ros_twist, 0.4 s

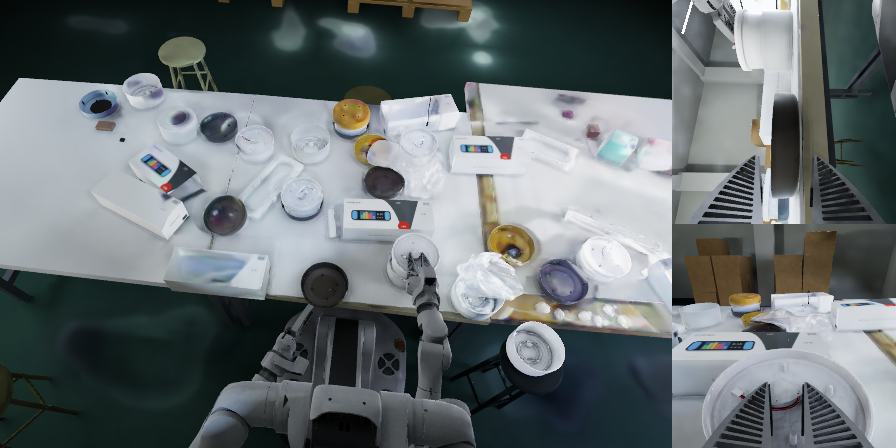R 569 -219 149, 93 8 -35, 8 -100 0, 33. L 376 138 19, 91 -41 0, 0 0 -100, 55. Camera -112 25 1411, 53 3 -85, 10 -99 2

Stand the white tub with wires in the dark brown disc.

right_twist: {linear: {x: 0.000, y: 0.000, z: 0.041}, angular: {x: 0.00, y: 0.00, z: 0.00}}
right_gripper: {position: 0.029}
left_twist: {linear: {x: 0.000, y: 0.000, z: 0.000}, angular: {x: 0.00, y: 0.00, z: 0.00}}
left_gripper: {position: 0.055}
